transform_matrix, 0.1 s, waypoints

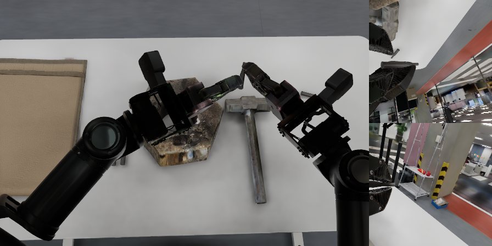R 607 -175 177, 83 44 -33, -11 -45 -89, 9. L 563 -144 179, 53 -77 -36, -7 -46 88, 28. Camera 149 -4 864, 42 -3 -91, -2 -100 2
right matrix: 0.542 -0.105 0.834 0.607 -0.773 -0.453 0.445 -0.175 0.331 -0.885 -0.327 0.177; gripper: 0.009
left matrix: 0.845 -0.074 0.530 0.563 0.441 -0.464 -0.768 -0.144 0.302 0.883 -0.359 0.179; gripper: 0.028

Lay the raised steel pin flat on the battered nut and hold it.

right matrix: 0.549 -0.104 0.830 0.606 -0.766 -0.459 0.449 -0.173 0.334 -0.882 -0.332 0.175; gripper: 0.000
left matrix: 0.845 -0.075 0.529 0.561 0.441 -0.462 -0.769 -0.150 0.302 0.883 -0.358 0.176; gripper: 0.024
